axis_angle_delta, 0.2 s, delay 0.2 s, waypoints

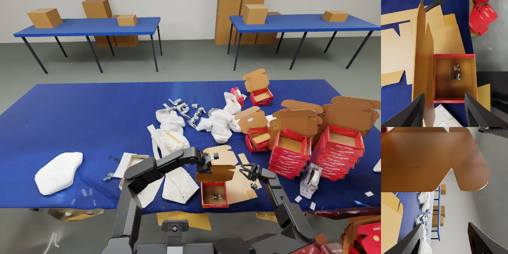R 487 -372 200, 41 91 0, -1 0 100, 50. L 433 -165 288, 1 -58 -81, -100 0 -1, 44. Camera -82 -64 1146, 70 1 -71, -1 -100 -2

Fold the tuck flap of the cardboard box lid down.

right position: 0.0 0.1 0.0; rotation: 0.58 -0.68 -0.45 0.4; gripper: 5.0
left position: 3.4 -1.5 0.7; rotation: 0.77 0.23 0.59 2.3; gripper: 5.0
